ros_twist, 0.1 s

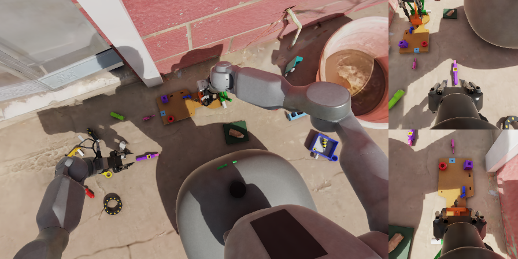R 505 6 34, 1 27 -96, 100 -2 0, 60. L 333 388 70, -6 -48 -88, -100 9 2, 38. Camera 312 99 1142, 5 -2 -100, -32 -95 0

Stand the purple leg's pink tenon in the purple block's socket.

right_twist: {linear: {x: 0.000, y: 0.000, z: 0.000}, angular: {x: 0.00, y: 0.00, z: 0.00}}
right_gripper: {position: 0.019}
left_twist: {linear: {x: -0.022, y: 0.021, z: 0.001}, angular: {x: -0.07, y: 0.01, z: 0.00}}
left_gripper: {position: 0.038}
